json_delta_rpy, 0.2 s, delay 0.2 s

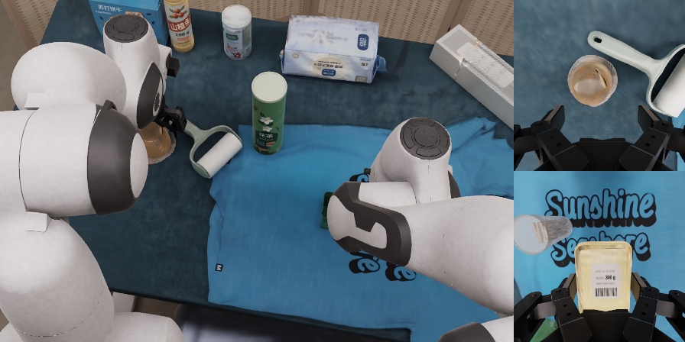R 377 -136 147, 10 5 -99, -99 0 -10, 61. L 489 323 103, 1 2 -100, -9 -100 -2, 85. Camera -115 0 1237, 43 8 -90, 17 -98 0

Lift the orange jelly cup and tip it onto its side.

{"right": {"position": {"x": 1.9, "y": 7.8, "z": -7.6}, "grip": 0.25}, "left": {"position": {"x": -0.6, "y": -0.7, "z": -0.3}, "rotation": {"roll": 0.1, "pitch": -0.1, "yaw": -0.3}}}
